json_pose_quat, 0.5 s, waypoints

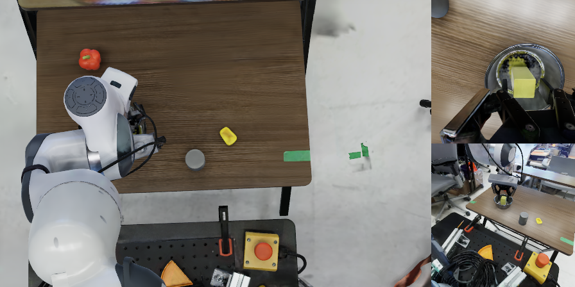R 548 117 54, 1 0 -100, -33 94 0, 52. Camera 341 -95 1308, 14 0 -99, 0 -100 0
{"arm": {"position": [0.548, 0.117, 0.054], "rotation": [0.004, -0.168, 0.986, -0.001], "gripper": 0.052}}

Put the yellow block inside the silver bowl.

{"arm": {"position": [0.547, 0.116, 0.163], "rotation": [0.001, -0.168, 0.986, -0.001], "gripper": 0.089}}
